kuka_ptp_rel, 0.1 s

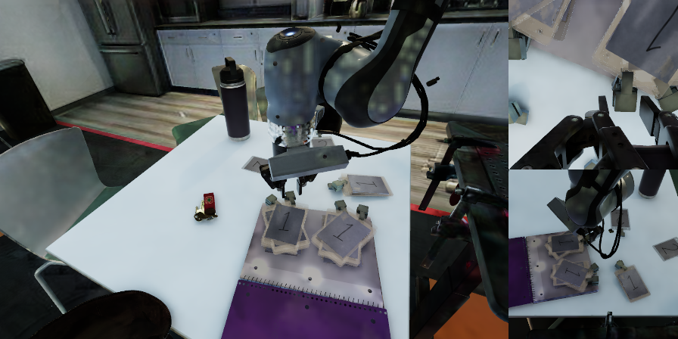R joints 1 41 9 -120 -37 157 99, 533 117 57, 1 -11 -99, 84 54 -5, 36. Camera 403 541 467, 37 -70 -61, -91 -42 -7

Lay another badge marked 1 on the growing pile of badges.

PTP_REL {A1 0.05, A2 -0.07, A3 -0.03, A4 -0.05, A5 -0.03, A6 -0.04, A7 0.00}
GRIP(32.0)
